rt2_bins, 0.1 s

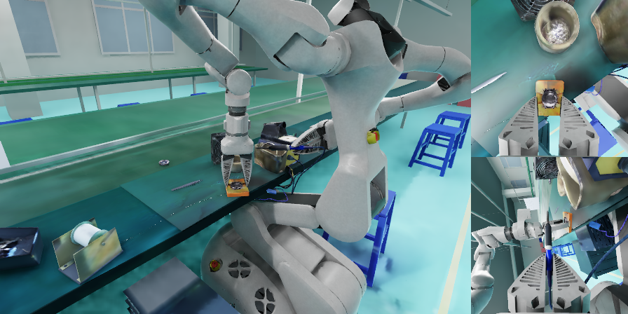R 96 41 153, 28 94 -18, -24 -11 -96, 14. L 231 185 31, 0 0 -100, -64 -77 0, 60. Camera -287 745 462, 62 -67 -40, -73 -69 1

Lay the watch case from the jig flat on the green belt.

0 128 125 129 128 128 128 255 128 128 127 128 128 128 127
